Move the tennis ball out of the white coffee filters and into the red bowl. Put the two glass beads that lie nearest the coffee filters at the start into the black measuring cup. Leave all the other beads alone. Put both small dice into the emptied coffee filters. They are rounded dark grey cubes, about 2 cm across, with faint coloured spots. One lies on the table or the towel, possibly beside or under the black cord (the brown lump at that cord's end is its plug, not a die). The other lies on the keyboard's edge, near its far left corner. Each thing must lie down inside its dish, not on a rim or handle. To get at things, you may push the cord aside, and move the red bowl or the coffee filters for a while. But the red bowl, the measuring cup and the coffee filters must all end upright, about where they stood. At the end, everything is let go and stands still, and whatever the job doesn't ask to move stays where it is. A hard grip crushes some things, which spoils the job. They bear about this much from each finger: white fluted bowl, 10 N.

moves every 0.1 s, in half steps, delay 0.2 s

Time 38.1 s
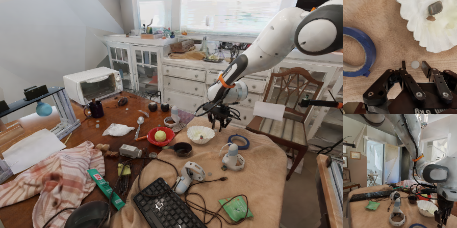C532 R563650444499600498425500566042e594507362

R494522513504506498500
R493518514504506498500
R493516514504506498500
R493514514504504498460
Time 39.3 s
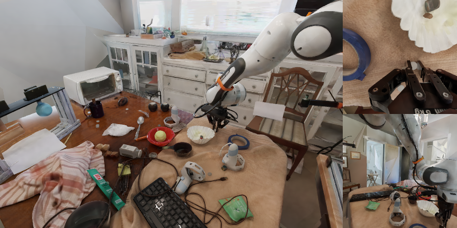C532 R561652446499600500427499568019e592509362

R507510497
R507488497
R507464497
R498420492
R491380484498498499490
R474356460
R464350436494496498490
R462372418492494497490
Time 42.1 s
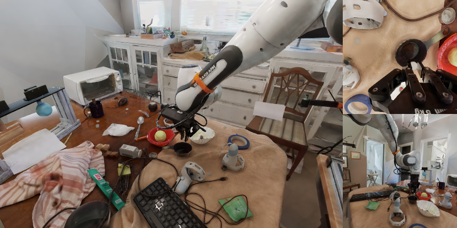C532 R509634401499600500422499562019e579498335

R487534498
R493532503
R496522502
R496522502
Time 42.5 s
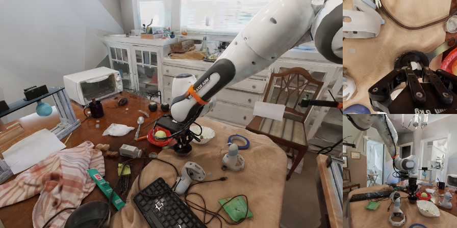C532 R506641399500600500421500562019e575504335

R496520502
R498514503
R502512504
R505512503
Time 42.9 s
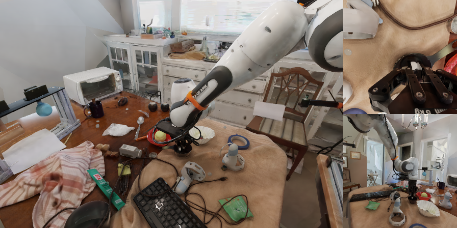C532 R506645399501600501421500562019e574507335

R505508503
R508508503
R508508503
R506504502
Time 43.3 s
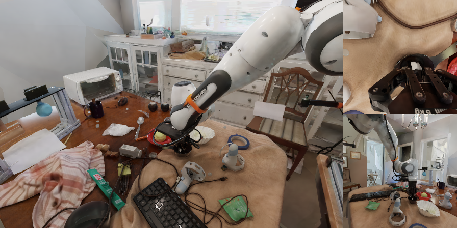C532 R507647399501600501421500562019e574508336

R504500501
hold
R501494498
R501494498
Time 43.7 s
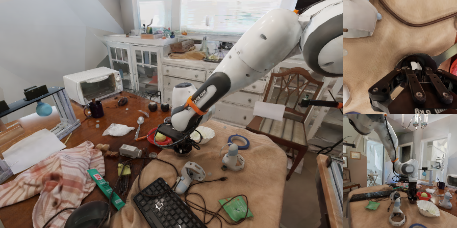C532 R507649399501600501422500562019e574509337

R503494499
R503492499499498502514
R501492498500498500510
R501492498500498500510
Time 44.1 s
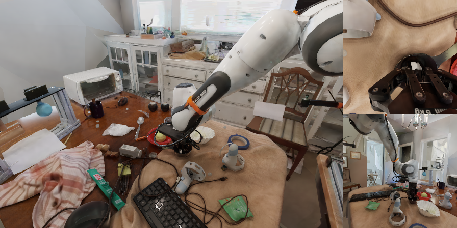C532 R507649400500600500422500563019e574509337

R502494497
R505498496
R507500497
R508502496
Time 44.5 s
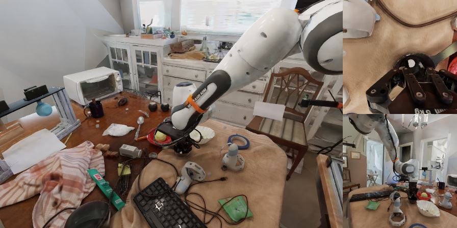C532 R506648400499600500422499562029e574508337

R507500497
R504500498
hold
hold
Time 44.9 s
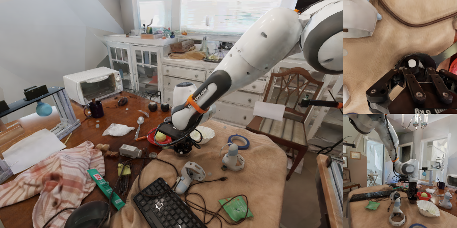C532 R507648399500600500422500562029e574508337

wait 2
R500478500
R500458500
R506430495
R516410491
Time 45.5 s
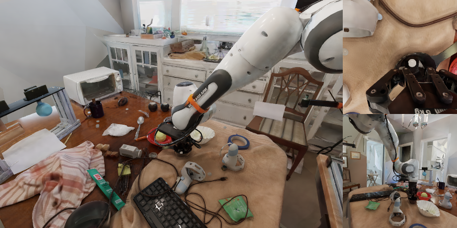C532 R507647400500600500421499562029e575506337

R543424474502502494500
R564446457504504491500
R582472445507508486505
R587488441510510485505
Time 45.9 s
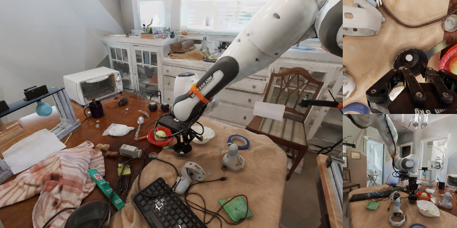C532 R509636398499600502420498560029e578499334

R585496444515512486506
R583498448519512486500
R582498452521514488505
R579496453521514488500
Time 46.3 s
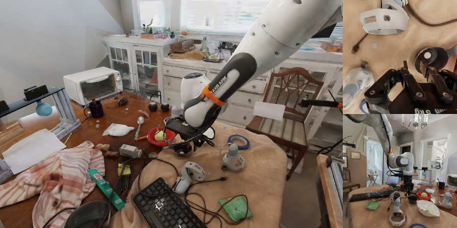C532 R521636389508600506422503562037e580492326

R578496454521514488500
R576496458520512489500
R572498460521512490500
R567500463520512492500
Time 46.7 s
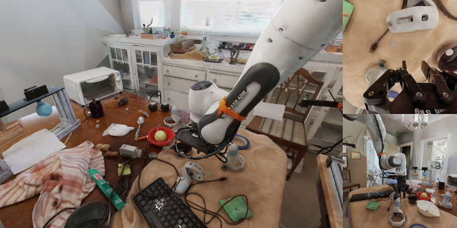C532 R533637380516598513424504565040e580488316

R545496478515510496500
R536496483514510497500
R530496489513508499500
R521494498510508500500
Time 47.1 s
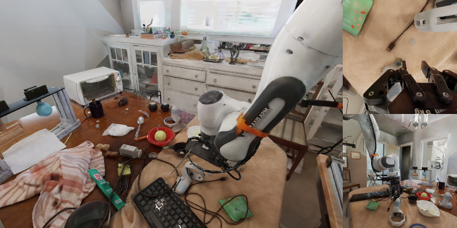C532 R543639373522596519426504567040e581487308

R517496497509506501500
R513496499508506503500
R508496503508506503500
R505496503507506505500
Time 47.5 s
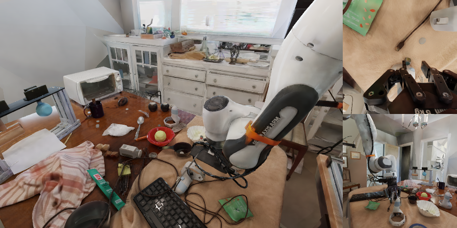C532 R547640370524595521427504568040e581486305

R501498506507506505500
R501498506507506505500
R497502508507506505500
R492506509507504505500
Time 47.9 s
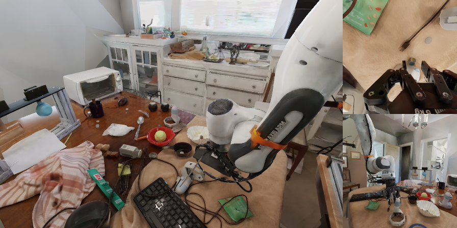C532 R550641369525594521427504569040e581486304

R488506511505504506500
R484504513505504506500
R484502513504506505500
R484502516505506503500
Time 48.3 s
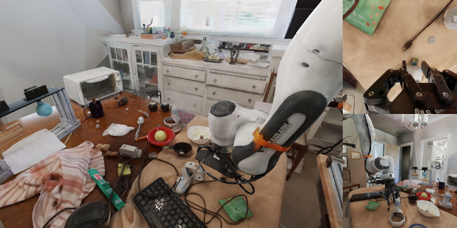C532 R551641368524594522427503568040e581486304

R484502516505506503500
R484502516505506503500
R484502516505504503500
R485502514
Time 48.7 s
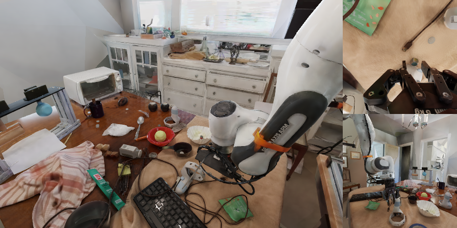C532 R551641368524595522428502569040e581486304

R492504512
R496504509
R500502507
hold
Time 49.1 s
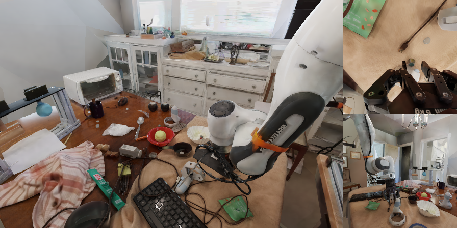C532 R549642370523594523429500570040e580487304

hold
hold
hold
hold
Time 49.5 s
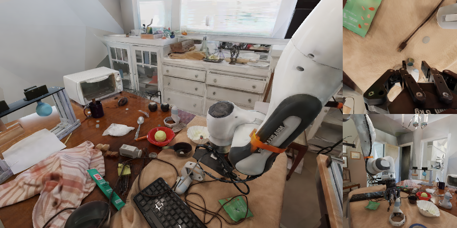C532 R549642371523594524429500570040e579488304

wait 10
R504510505
R506520512
R510530517
R515540520
R513538516
R513540514
R509538511
R506532509
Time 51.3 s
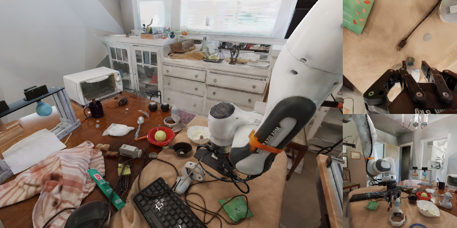C532 R551645373523594524429500571040e578490306

R506532509
R505532506
R504530505
R505530506
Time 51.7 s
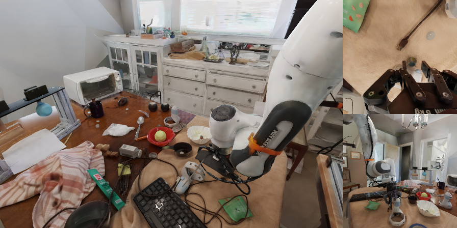C532 R553647374523594524429500570040e577491307

R505530506
R504528505
R502524504
R499522504
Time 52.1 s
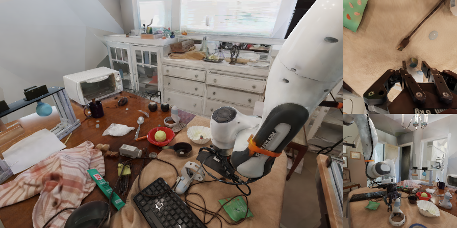C532 R554649374523594524429500570040e576492308

R498520503
R498520503497500501460
R498518503497500501460
R499512504500500500464
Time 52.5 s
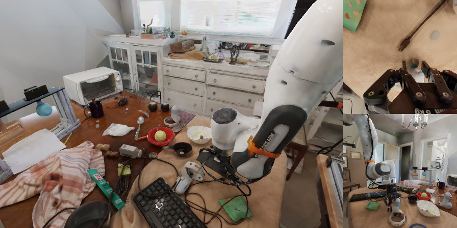C532 R554650374523594524429500570036e575493308

R499506504500500500475
R499502502500500500482
R498500499500500500482
R498500499500500500482
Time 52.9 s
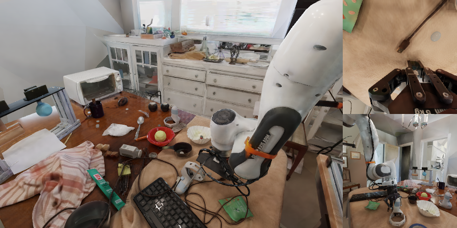C532 R554652375523594523429500570018e575494309

hold
R490482490
R481464482
R461434475
R446404472
R439398482497502498490
R439404497496502499490
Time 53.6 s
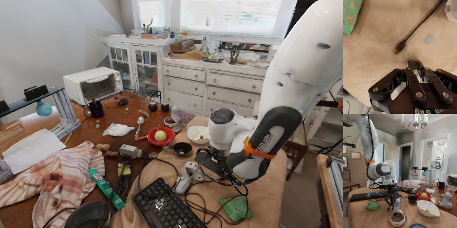C532 R548648374521594525427498569018e576493307

R446420521493498500490
R456434542490492500490
R465446561488486499490
R473452571484484501490
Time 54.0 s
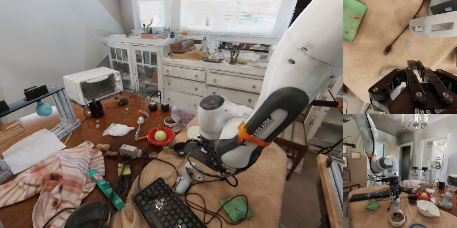C532 R537637376518596523426497567018e579488307

R478458574482482502490
R480460574481480504490
R485462575479480505490
R489464572479478505490
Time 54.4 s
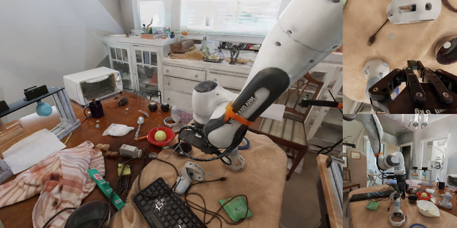C532 R531633389513597520420498561018e581488316

R494470571479480505490
R497474571478480504490
R503480570479480505490
R503486573479480505490
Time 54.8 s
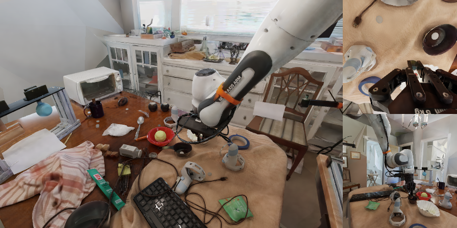C532 R530630402507599513414499552018e584488328

R508496573479482505490
R509506575481482504490
R509528567483486503490
R508546562487488501490
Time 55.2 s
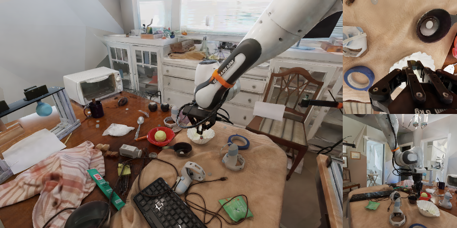C532 R531628415501600506410498543018e587490339

R504562539491492499490
R500570522492494497490
R495554507493496495490
R493546500495498497490
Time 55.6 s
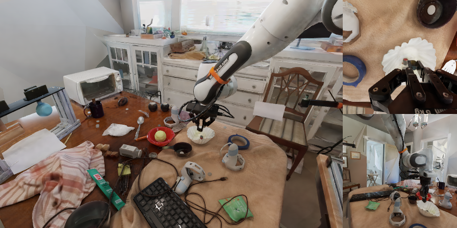C532 R533635424499600502408498539018e587496347

R494538498
R495526497
R498524499
R497524501
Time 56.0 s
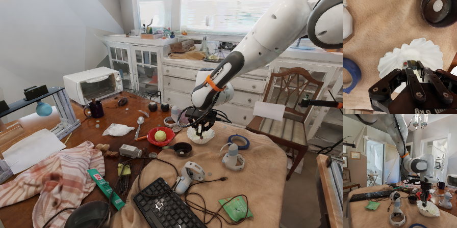C532 R533642424499600500408499538018e585501350

R499520502
R498520499
R499518497
R499514497
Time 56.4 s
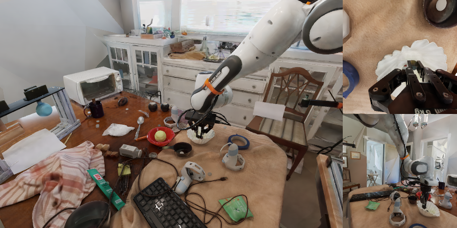C532 R533645424500600500408500538018e585504351

R501514496
R501514496
R501510496
R499506497
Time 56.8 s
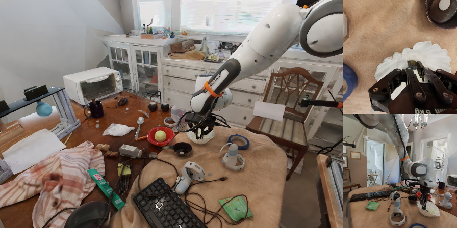C532 R533648423500600500408500538018e584505351

hold
R498500499
R500500500501500498515
R500500500501500498515
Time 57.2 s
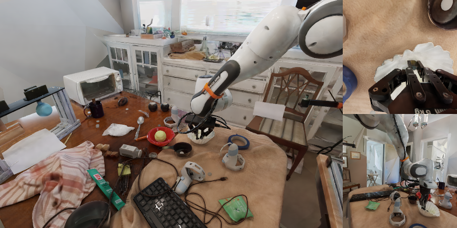C532 R533649423500600500408500538018e584506351

R501500498501500498515
R500500500501500498506
hold
hold
